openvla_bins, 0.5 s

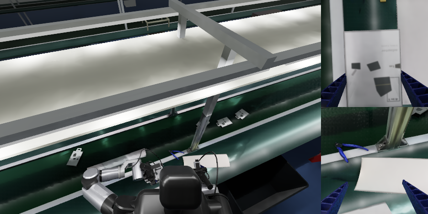R 265 480 1159, -13 -22 97, 99 -12 10, 103. L -47 531 1115, 40 47 78, 36 71 -61, 94. Camera 1284, -2 -65 -76

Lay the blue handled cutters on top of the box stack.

122 126 133 119 127 123 236 127 123 122 127 128 128 255
